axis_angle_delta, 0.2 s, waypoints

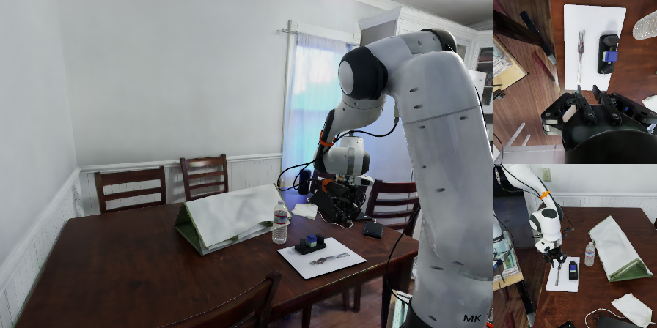R 283 -424 155, 0 -1 -100, 86 -51 0, 34. Camera 89 553 588, 55 -81 -21, -82 -57 2

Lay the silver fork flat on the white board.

position: -0.3 0.5 0.6; rotation: 0.70 -0.14 -0.70 0.9; gripper: 3.4
